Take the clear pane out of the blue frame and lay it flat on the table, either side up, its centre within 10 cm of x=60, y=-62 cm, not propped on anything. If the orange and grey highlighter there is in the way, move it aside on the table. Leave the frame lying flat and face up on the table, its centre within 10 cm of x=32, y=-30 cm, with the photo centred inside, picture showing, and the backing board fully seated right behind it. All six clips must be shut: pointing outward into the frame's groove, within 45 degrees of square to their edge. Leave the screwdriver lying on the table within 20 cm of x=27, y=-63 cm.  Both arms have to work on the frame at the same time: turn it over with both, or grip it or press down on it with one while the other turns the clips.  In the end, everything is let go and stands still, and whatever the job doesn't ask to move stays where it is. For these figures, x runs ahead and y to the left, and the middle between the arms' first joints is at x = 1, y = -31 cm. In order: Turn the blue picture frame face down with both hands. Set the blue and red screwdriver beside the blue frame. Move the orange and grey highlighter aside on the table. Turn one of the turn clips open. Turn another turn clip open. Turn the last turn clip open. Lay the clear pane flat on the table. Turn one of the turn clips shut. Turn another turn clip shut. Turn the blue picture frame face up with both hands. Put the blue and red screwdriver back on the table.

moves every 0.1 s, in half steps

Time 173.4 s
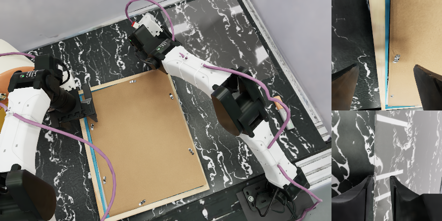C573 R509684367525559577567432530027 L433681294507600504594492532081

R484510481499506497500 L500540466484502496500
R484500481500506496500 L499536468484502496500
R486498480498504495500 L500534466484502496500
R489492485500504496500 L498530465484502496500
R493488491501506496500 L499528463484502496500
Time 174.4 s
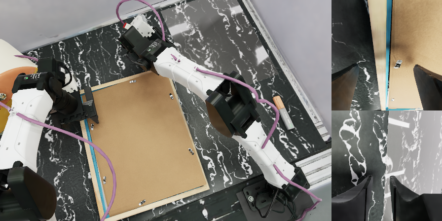C573 R502682365523560577567433531027 L433684294508600504594492532081

R501490496505506498500 L500522466486502497500
R503492497503506497500 L499520470487502495500
R505492498503506497500 L498514478491502496500
R505492498503506497500 L498504489
R508494496503506497500 L497502490
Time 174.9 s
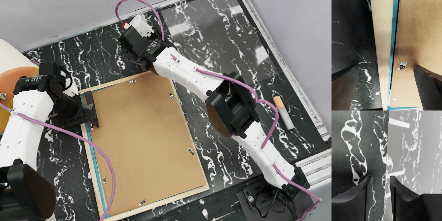C573 R502681365523560577568433531027 L433687291510600500594491531081

R508494496503506497500 L499502491
R505494498503504497500 L499502491
R504496500 L501502492
R504496501 L500502494
L500502496
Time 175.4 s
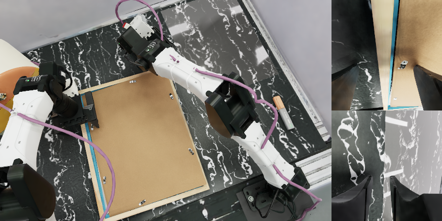C573 R503681365526558577567432529027 L433687291510600499595491531081

L500502496
L500502496
L500500496
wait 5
R509492493495500496500
R516480485491500490500 L503498499
R513466481489502496500 L504498495
R507448481490504503500 L507498492
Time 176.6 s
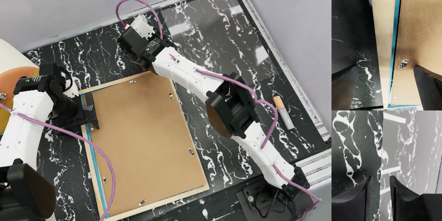C573 R504679363528560575565431530027 L434687290510599498595491531081

R501444468488506515500 L506498496
R499454451481508523500 L506500496
R502466422472510528507 L504500500
R500456404470512534507 L504500501
R497448418480510531505 L504502501
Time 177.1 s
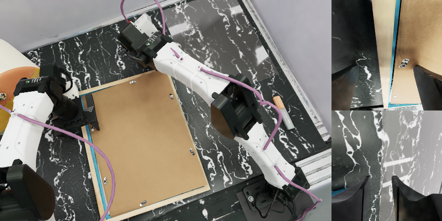C573 R505676355527569567573440532033 L434687289511599497594491531081

R499454410479508528506 L503500503503500503490
R505470406476506523506 L503500503501500503490
R515488390471506519505 L503500503501500503492
R509486414477504517500
R506482410476506519506 L499500504502500505474
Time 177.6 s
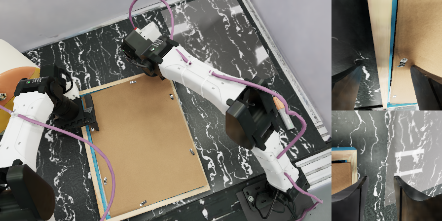C573 R508673341524578557579450535039 L435687288512599497594489531069

R504478410477506521506 L499500504502500505474
R515482392471508519500 L496500505502500505481
R510480412477506517500 L490500505504500508500
R508478411476506519506 L490500505504500508486
R510482405476506519506 L490500505504500508486
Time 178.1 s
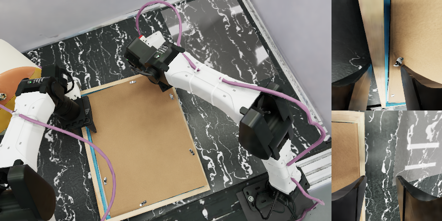C573 R509672329520585549584459537045 L436687288514599497594488531043

R519488387470508519500 L487500506504500508490
R510482412477506517500 L486502508504500508500
R506480410477506517506 L488502508504500508486
R510484405475508516506 L488500508504500508486
R519490387470508517505 L490502509504500508488
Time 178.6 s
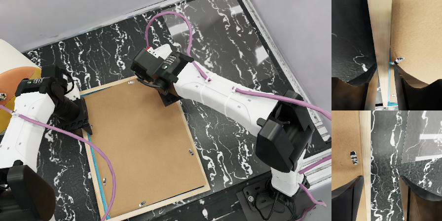C573 R512672316516591538588469537054 L435687287511599496595491531024

R513486409475506516500 L498502512
R512482406475506516506 L498502512506500502488
R512484404474508518506 L498502512506500502488
R519490386468510516505 L500502513506500500490
R518488377468508518506 L503502514505500498495
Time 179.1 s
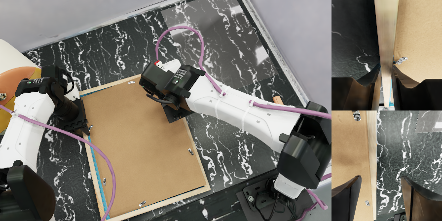C573 R516671299510596525591481537060 L434687287509599495595493531015

R516486378467508520506 L503502514505500498495
R518488378467506520500 L505500515505500498495
R515490386464504521505 L505500515507500498505
R509492397466504522505 L503500514505500498500
R506494408469502520500 L503500514505500498500
